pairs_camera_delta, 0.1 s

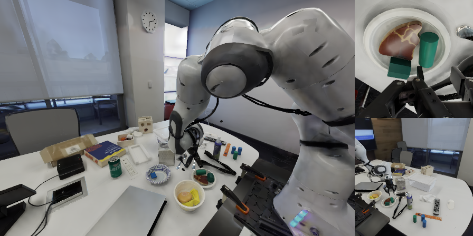R 139 287 776, 40 84 36, -16 -32 93, 43. Camera 611, 4 -94 -34

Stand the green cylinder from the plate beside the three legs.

position x=+2 y=+7 z=-6 rotation rx=-1.5 ry=+0.5 rz=-0.2 grip=-1
